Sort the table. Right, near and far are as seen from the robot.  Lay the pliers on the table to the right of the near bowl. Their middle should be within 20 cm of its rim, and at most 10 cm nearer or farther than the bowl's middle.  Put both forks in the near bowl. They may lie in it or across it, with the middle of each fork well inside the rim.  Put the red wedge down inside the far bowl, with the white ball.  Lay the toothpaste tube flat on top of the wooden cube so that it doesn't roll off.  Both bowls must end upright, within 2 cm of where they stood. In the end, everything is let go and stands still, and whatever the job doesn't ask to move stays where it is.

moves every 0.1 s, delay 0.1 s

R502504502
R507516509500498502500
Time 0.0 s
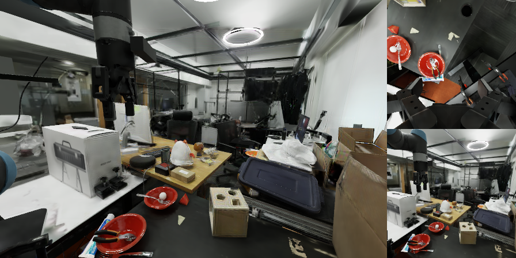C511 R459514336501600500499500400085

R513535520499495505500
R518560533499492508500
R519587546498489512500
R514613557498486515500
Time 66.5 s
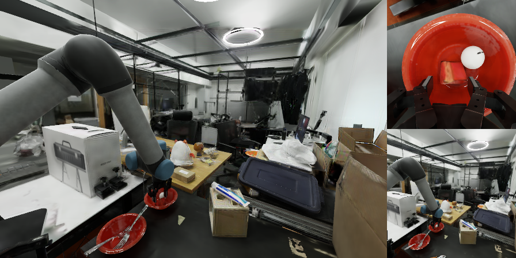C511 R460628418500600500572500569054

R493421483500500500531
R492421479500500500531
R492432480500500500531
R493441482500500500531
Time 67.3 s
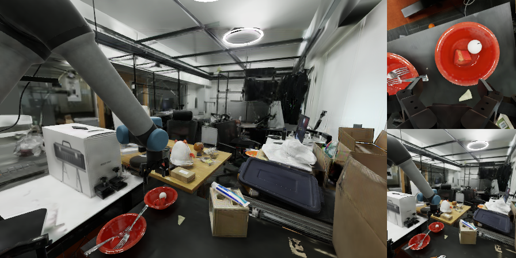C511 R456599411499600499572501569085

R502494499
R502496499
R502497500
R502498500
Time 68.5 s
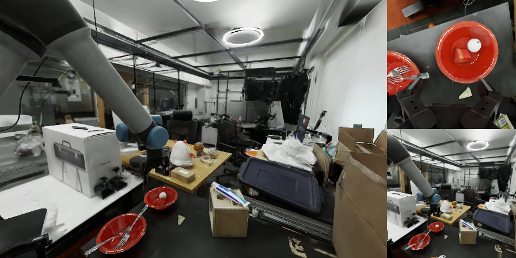C511 R457598410500600500572501569085

hold
hold
hold
hold
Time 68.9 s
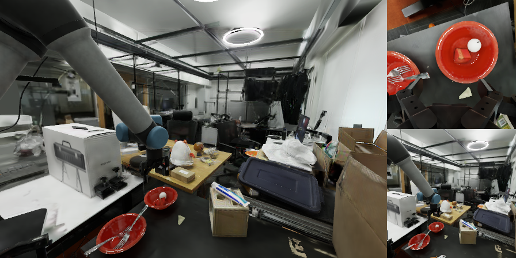C511 R457598410500600500572501569085

hold
hold
hold
hold
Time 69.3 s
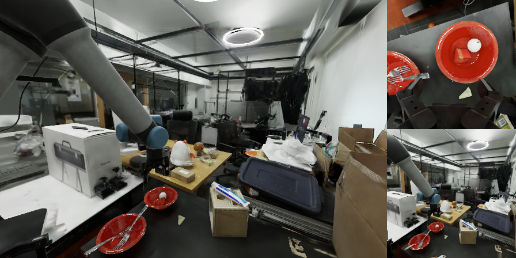C511 R457598410500600500572501569085

done
